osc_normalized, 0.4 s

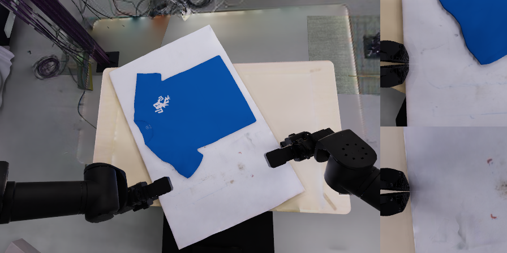R 387 -254 25, 5 6 -100, 92 37 7, 0. L 216 232 18, 2 -11 -99, -92 -39 2, 0. Camera 297 -3 881, 20 12 -97, 2 -99 -12

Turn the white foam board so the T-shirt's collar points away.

[-0.317, 0.102, 0.001, 0.025, 0.043, -0.318, 1.00, 0.299, 0.217, -0.001, 0.042, -0.028, -0.308, 0.99]
